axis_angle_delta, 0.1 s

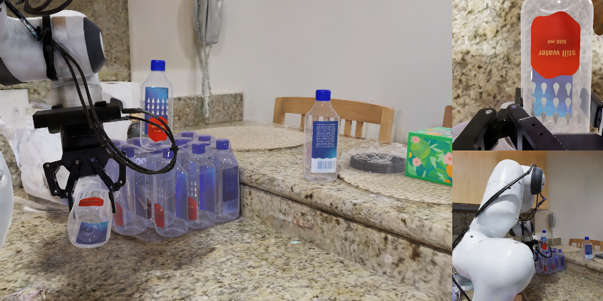R 410 339 95, -8 -27 -96, -77 62 -11, 63. Camera -44 -345 370, 75 63 -21, 64 -77 0

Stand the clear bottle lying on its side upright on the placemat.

position: 0.7 -8.1 6.6; rotation: 0.07 -0.14 0.99 10.1; gripper: 2.4
